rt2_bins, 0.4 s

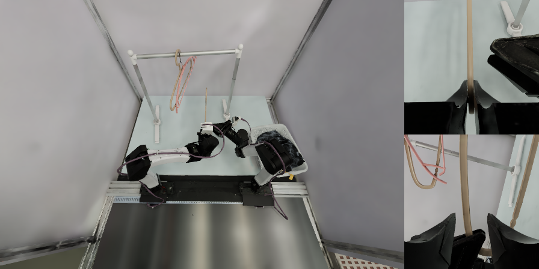R 325 -35 211, 66 74 12, 21 -3 -98, 42. L 286 8 194, 97 -2 -26, -3 -100 -3, 7. Camera -168 16 950, 51 1 -86, 1 -100 -1

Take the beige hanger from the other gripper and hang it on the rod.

0 152 148 142 129 120 130 132 128 128 128 128 128 128 255
